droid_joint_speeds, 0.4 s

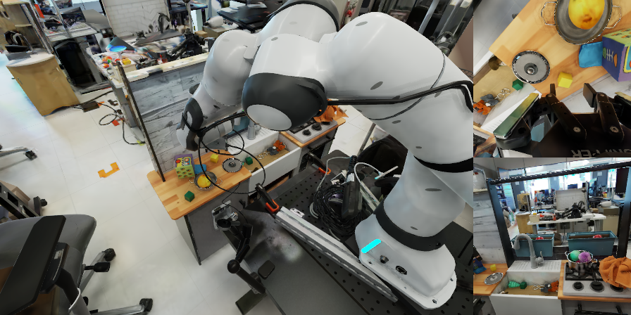R joints 50 58 -34 -101 37 156 36, 649 157 120, 19 -15 -97, 61 80 -1, 50. Camera -15 472 781, 60 -40 -70, -56 -83 -1

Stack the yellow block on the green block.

[-0.06, 0.31, -0.09, 0.33, 0.00, -0.15, 0.46, 0.43]
